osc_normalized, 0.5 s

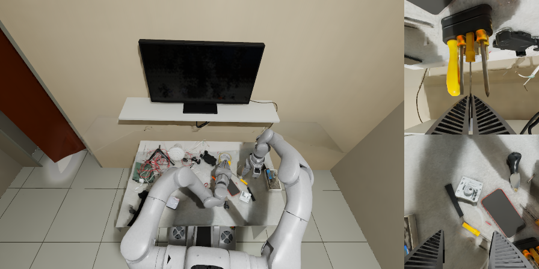R 551 -264 162, 0 0 -100, 7 100 0, 74. L 649 -108 156, 93 -14 -35, 16 99 4, 2. Camera -78 30 1247, 66 3 -75, 8 -100 3

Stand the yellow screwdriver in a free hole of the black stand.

[0.000, 0.000, 0.000, 0.000, 0.000, 0.000, -0.23, -0.026, 0.014, -0.006, -0.029, -0.060, -0.008, 1.00]
